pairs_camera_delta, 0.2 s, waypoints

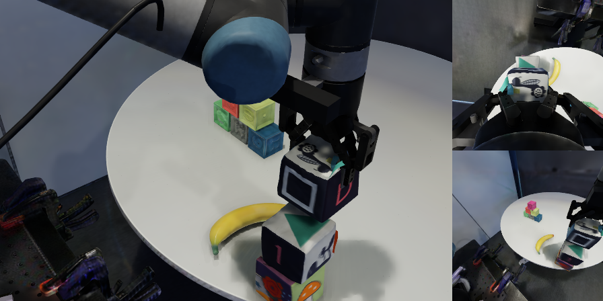R 130 21 746, 0 79 62, -73 -42 54, 69. Camera 719, 0 -79 -62

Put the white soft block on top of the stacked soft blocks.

position x=-15 y=+15 z=-11 rotation rx=+0.0 ry=+0.3 rz=+0.3 grip=-40
